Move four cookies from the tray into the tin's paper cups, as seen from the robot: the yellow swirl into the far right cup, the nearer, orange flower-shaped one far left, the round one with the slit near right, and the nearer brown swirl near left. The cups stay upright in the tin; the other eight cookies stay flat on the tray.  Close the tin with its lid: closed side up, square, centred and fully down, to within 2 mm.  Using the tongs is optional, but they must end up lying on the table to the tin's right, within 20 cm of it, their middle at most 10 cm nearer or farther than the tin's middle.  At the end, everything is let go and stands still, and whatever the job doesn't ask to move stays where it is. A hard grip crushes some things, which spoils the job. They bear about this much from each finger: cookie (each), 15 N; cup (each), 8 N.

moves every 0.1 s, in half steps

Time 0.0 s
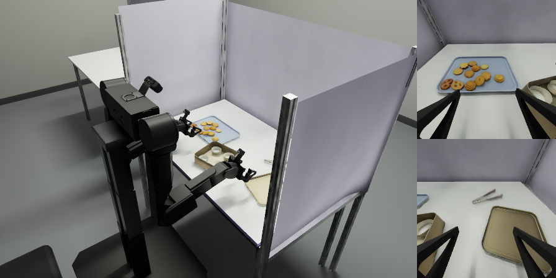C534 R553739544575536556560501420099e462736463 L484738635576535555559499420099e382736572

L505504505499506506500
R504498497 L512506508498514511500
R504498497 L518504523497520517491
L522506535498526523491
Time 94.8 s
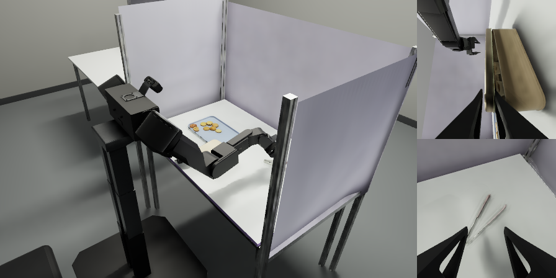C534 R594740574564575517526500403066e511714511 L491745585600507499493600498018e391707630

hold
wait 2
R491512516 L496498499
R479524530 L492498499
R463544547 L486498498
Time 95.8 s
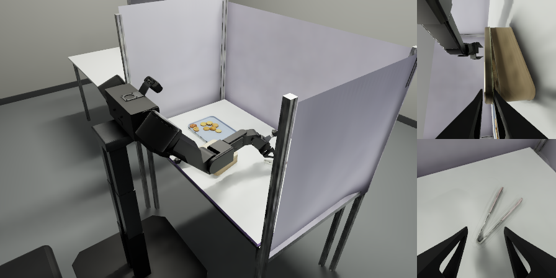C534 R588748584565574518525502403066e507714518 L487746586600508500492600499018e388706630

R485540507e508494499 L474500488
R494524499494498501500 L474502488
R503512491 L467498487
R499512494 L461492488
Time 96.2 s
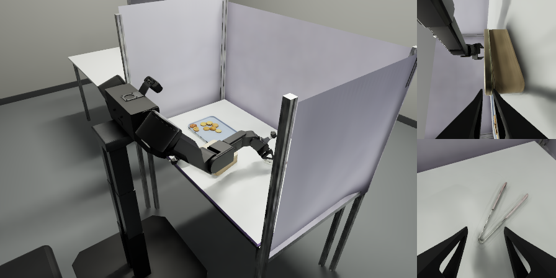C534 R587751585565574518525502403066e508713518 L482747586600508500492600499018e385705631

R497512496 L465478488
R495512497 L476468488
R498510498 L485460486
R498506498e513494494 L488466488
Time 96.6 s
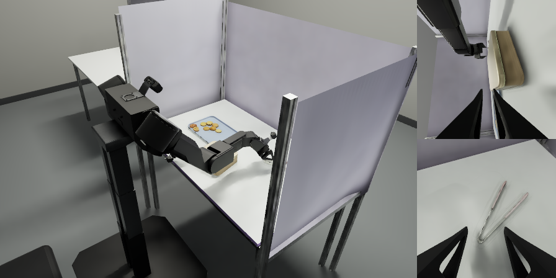C534 R587752585563575518525502403066e508713518 L477742586600508501492600499018e381702632

R498504500e513494492 L490476490
R506496497495496497500 L494480489
L496480490
L494476491
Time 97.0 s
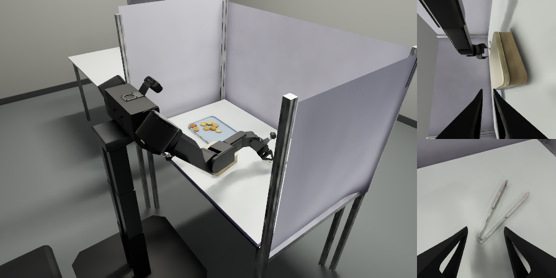C534 R587752585564575518526500403066e510712517 L476740585600508500492600499018e380701633

L495476493
L497476492
L499480492
L501486492
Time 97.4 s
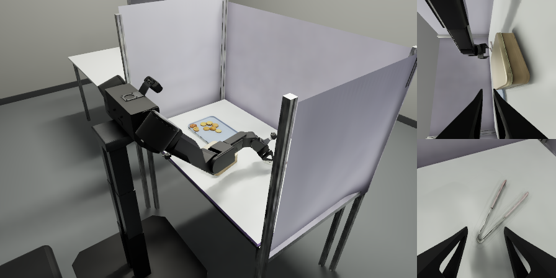C534 R587753584564575517526501403066e510712517 L475738585600508500492600499018e379700634

Re510494496 L501490494
Re510494496 L501492494
R504494499 L501490494
R502496502 L501492494
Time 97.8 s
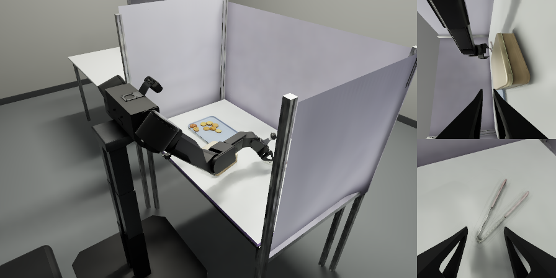C534 R587753584563575517526500403066e511712516 L475737585600508500492600498018e379700634

L501494496
L500496498
hold
hold
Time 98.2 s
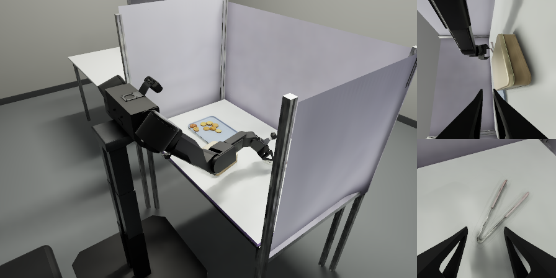C534 R587753584563575517526501403066e511712516 L475737584600508500492600498018e379700634

hold
hold
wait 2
R502506498
R503512495
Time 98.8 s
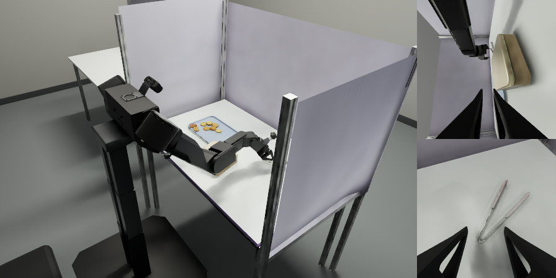C534 R587752585564575518526501403066e511712516 L475737584600508500492600498018e379699634

R505516493
R507522491
R507522491
R505522491
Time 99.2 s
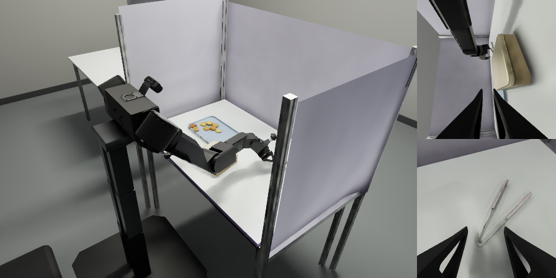C534 R588755585564574518526501404066e511711517 L475737584600508500492600498018e379699634

R503524491
R501524492
R499524494
R499524496
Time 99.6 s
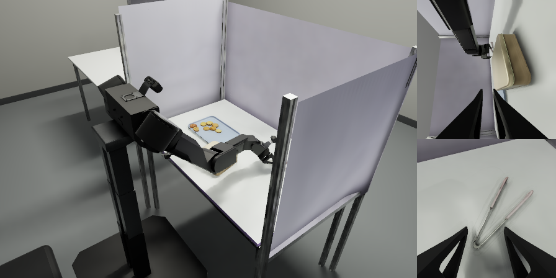C534 R589758584565574518526500403066e512711517 L475737584600508500492600498018e379699634

R497522496e510492500
R496522499e508492501
R503516495495500497500
R501520492
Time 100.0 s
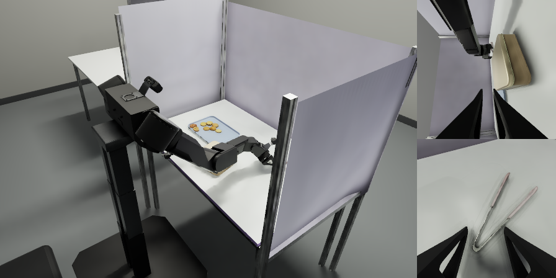C534 R589760584565574518525501403066e513710517 L475737584600508500492600498018e379699634

R495520497
R494516499
R494510501
R496506503
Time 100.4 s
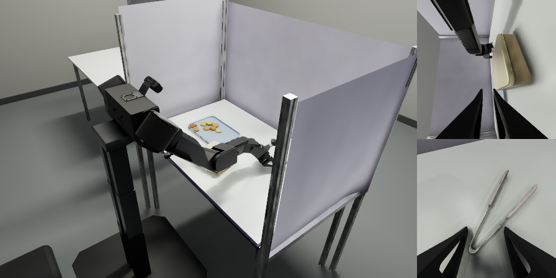C534 R589762583565574517525500403066e513710517 L475737584600508500492600498018e379699634

R496504503
R494506501
R494504501
R494504503
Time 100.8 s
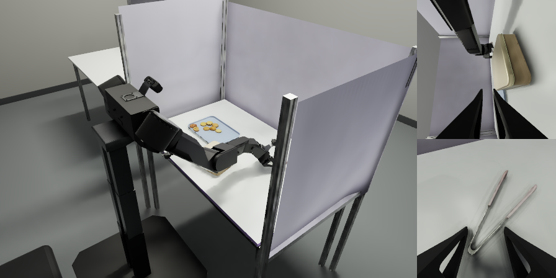C534 R589762583565574517525500403066e513710517 L475737584600508500492600498018e379699634

R494504503
R494504503
R494504503
R496504503
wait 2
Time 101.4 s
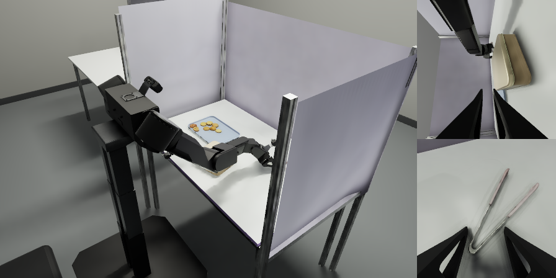C534 R589762583564575517525501403066e513710517 L475737584600508500492600498018e379699634

hold
hold
R500498500500500500460
R500498500500500500460
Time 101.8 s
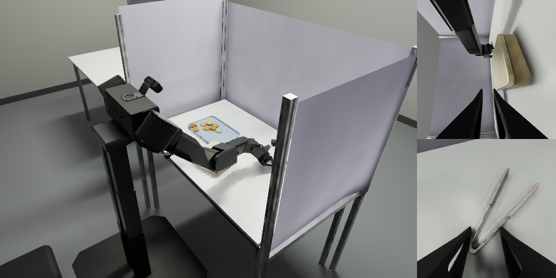C534 R589762583564575517525501403042e513710517 L475737584600508500492600498018e379699634

R500498502500500500460
R500498502500498500468
R500500500500500500478
R502498500500500500485
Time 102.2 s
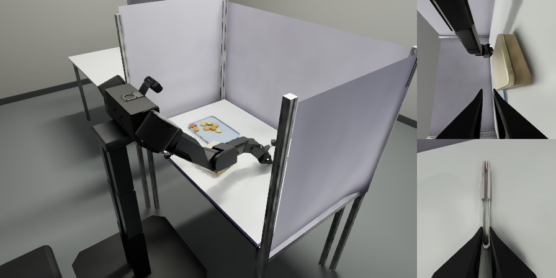C534 R589763583564575517525501403012e513710517 L475737584600508500492600498018e379699634

R502498500500500500488
R500500498500500500488
R500500500500500500488
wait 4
R500492500
R500484500
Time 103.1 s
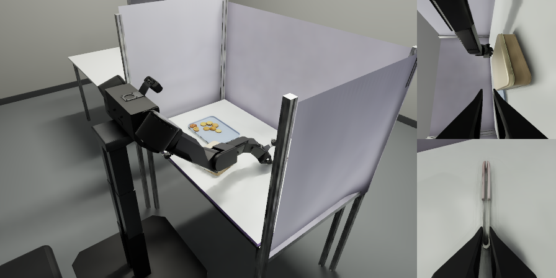C534 R588762583563576517525501403012e513710517 L475737584600508500492600498018e379699634

R495462495500498498490
R493440493501496496490
R474446480503492493490
R461460462501488492490
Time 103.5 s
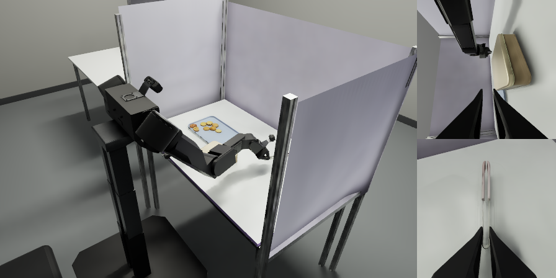C534 R583755582561577519528501404012e510714512 L475737584600508500492600498018e379699634

R457476463503488493490
R451484466503488493490
R448482468503488493490
R444480467503486493490
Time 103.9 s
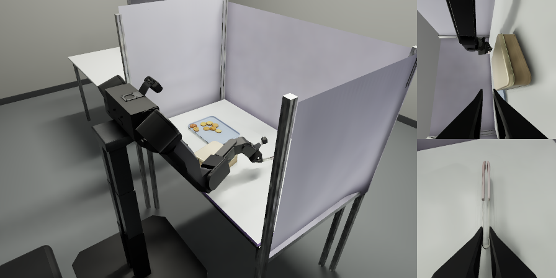C534 R572754575560576524536501407012e505723499 L475737584600508500492600498018e379699634

R458488471501490496490
R458490471501490496490
R450488468501488496490
R443484463501486494490
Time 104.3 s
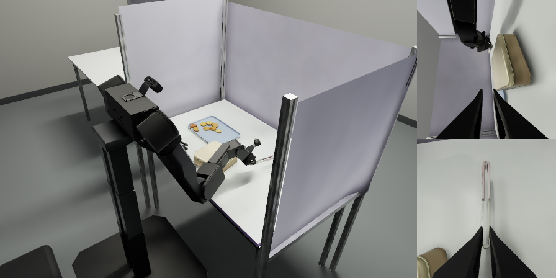C534 R562753569558576529542502409012e499727489 L475737584600508500492600498018e379699634

R454496467499488496490
R454494469501488496490
R446490467501488496490
R439486462501486496490
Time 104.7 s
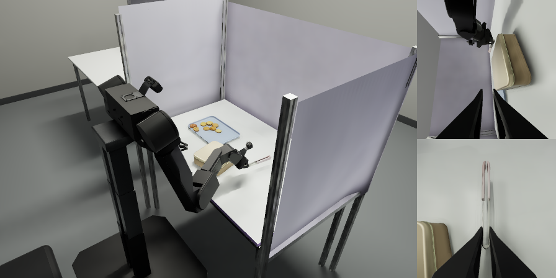C534 R552753563557576533549502413012e494730479 L475737584600508500492600498018e379699634

R450496470500488498490
R454494471502490498490
R446490469502488498490
R435490463502484498490
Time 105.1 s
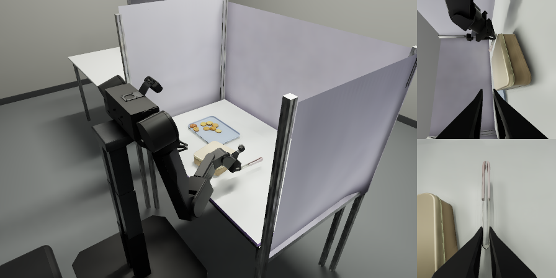C534 R541754557554575537555502417012e489731469 L475737584600508500492600498018e379699634

R448498466500488498490
R452498468500490498490
R444496469502488498490
R437494464501486496490
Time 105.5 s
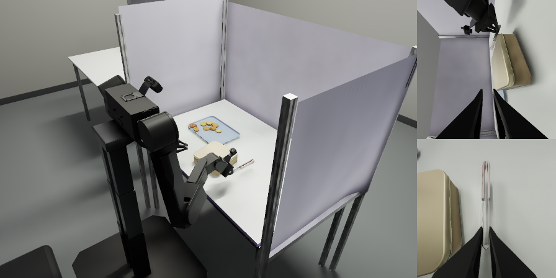C534 R531754551551575541561502421012e483731460 L475737584600508500492600498018e379699634

R443518465498486498490
R457528475500488498490
R479532485
R488534490
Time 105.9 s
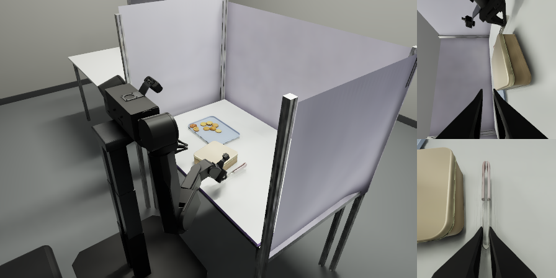C534 R524758547550574545565502424012e479731453 L475737584600508500492600498018e379699634

R497528494
R497524492
R495516495496500503523
R495512495498500502523
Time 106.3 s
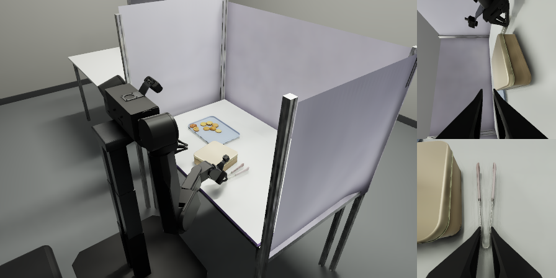C534 R524761547550574545565501424025e478731453 L475737584600508500492600498018e379699634

R495510495498500500516
R495510493
R493512495
R495508497
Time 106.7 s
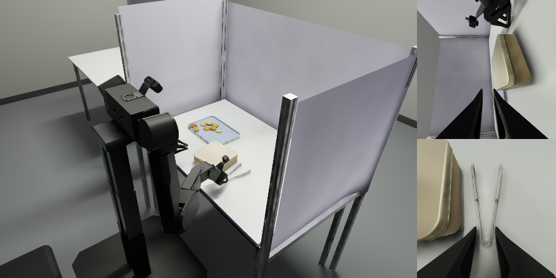C534 R524761547550574544565501424033e478731452 L475737584600508500492600498018e379699634

R498506498
R498482498
R498462498
R499424494508498490500
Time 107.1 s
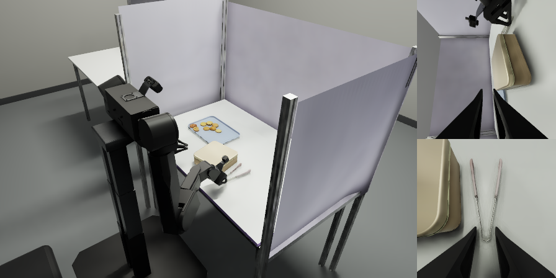C534 R523760546549576543565500424033e478730452 L475737584600508500492600498018e379699634

R500396488515498483500
R495386470519498480500
R490384465523498478500
R497404468519500480500e477488459
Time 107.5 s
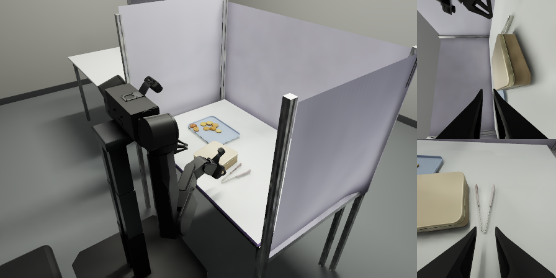C534 R521742541556565551566501425033e477728445 L475737584600508500492600498018e379699634

R500426478514500485500e481492475
R504456489509502492500
R504472497505502495500
R506482497
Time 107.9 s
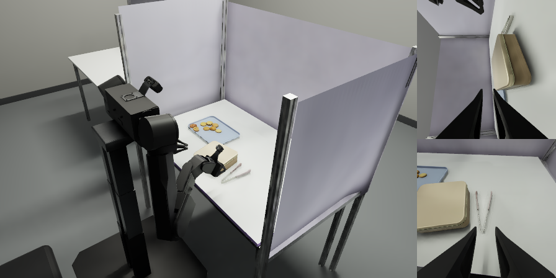C534 R520736539559561553566501425033e475727442 L475737584600508500492600498018e379699634

R506484499
R504484499
R504484499
R504488499
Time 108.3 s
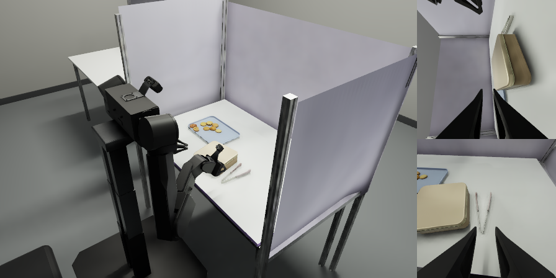C534 R521735539560560553566501425033e475727442 L475737584600508500492600498018e379699634

R504492499
R502496500
hold
hold
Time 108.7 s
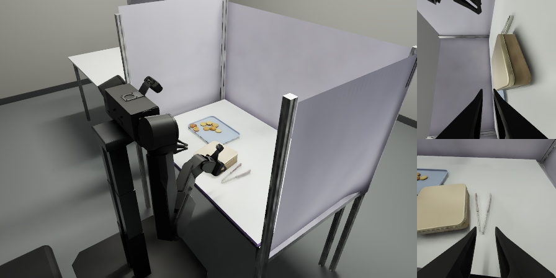C534 R521735538560560553566501425033e475727442 L475737584600508500492600498018e379699634

hold
hold
hold
hold
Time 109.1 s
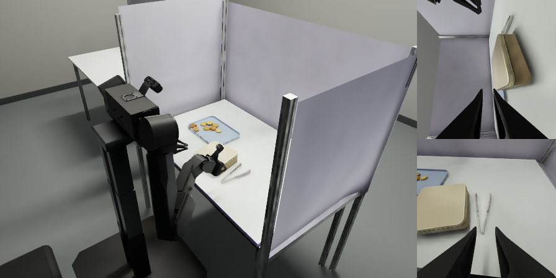C534 R521735538560560553566501425033e475727442 L475737584600508500492600498018e379699634

hold
hold
hold
hold
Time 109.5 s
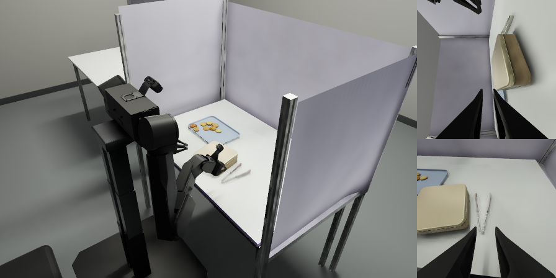C534 R521735538560560553566501425033e475727442 L475737584600508500492600498018e379699634

hold
hold
hold
